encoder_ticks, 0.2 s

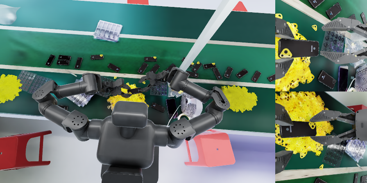R joints -70 -63 81 -123 -43 31 49, 358 -48 124, -12 65 -75, 98 19 1, 60. L joints -69 68 -80 -139 69 48 -5, 312 35 102, 17 -62 -77, -97 -25 -1, 46. Camera -15 -39 1178, 30 1 -96, 8 -100 1
1251,1326,2964,648,1560,2395,2607,60,1268,2818,1140,461,2837,2597,1989,46

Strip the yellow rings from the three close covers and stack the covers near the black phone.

1247,1315,2985,630,1574,2362,2632,60,1268,2818,1140,461,2837,2597,1989,0
